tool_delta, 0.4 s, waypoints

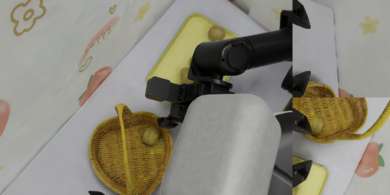R 42 1006 183, -40 91 7, 17 0 98, 59. L -191 1011 -76, -59 56 57, 70 2 71, 92. Camera 1116, 0 98 21, 100 0 0

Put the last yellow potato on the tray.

R518451515508519448501
